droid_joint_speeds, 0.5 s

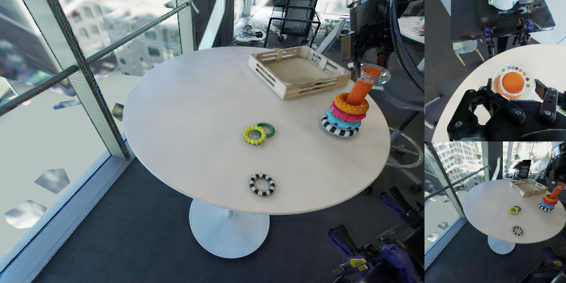R joints -5 28 -7 -90 1 83 -1, 508 -94 181, -57 8 -82, 16 99 -1, 83. Camera 276 493 443, 60 -33 -73, -48 -88 1

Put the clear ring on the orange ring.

[0.00, 0.07, 0.01, -0.06, 0.01, 0.13, 0.00, 0.51]
